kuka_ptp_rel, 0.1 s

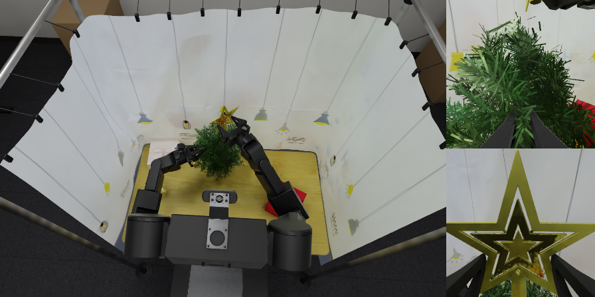R joints -31 14 31 -111 -32 -3 34, 489 3 501, 75 66 5, 66 -75 0, 69. L joints 20 -18 -8 72 21 -63 9, 472 101 314, 42 -89 18, -91 -42 0, 12. Camera -162 -22 1380, 51 3 -86, 6 -100 0

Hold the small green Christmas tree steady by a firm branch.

R: PTP_REL {A1 -0.33, A2 -0.55, A3 0.33, A4 0.71, A5 0.40, A6 -0.08, A7 -0.18}
R: GRIP(62.4)
L: GRIP(5.0)
